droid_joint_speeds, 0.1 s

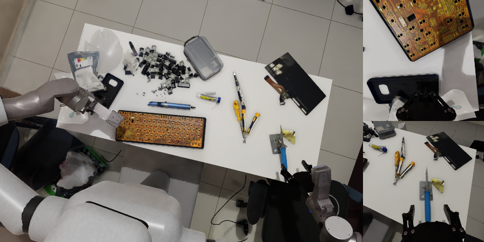R joints 56 125 -100 -110 65 -5 29, 255 -493 111, 62 27 -74, 39 -92 0, 69. L joints -106 61 139 -117 -10 28 -51, 310 272 20, 0 1 -100, -94 35 0, 2. Camera 238 -92 1024, 9 3 -100, 23 -97 -1

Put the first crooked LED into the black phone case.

[0.00, 0.00, 0.00, 0.00, 0.00, 0.00, 0.00, 0.01, 0.46, 0.19, -0.51, 0.03, 0.26, 0.02, -0.22, 0.99]
